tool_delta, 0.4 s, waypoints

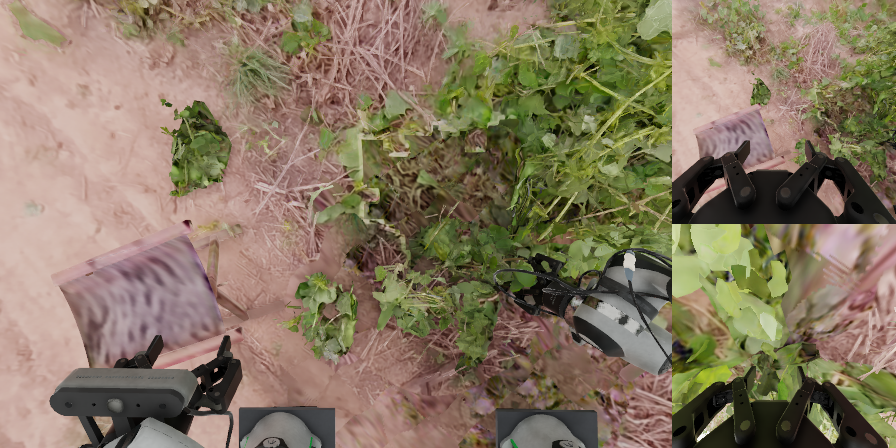R 428 981 -94, -38 86 35, -33 23 -92, 70. L -207 523 -144, -1 88 47, 100 1 -1, 89. Camera 1055, -3 100 3, 100 3 0

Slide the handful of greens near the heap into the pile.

R464503532499502501500 L500500500500500500501
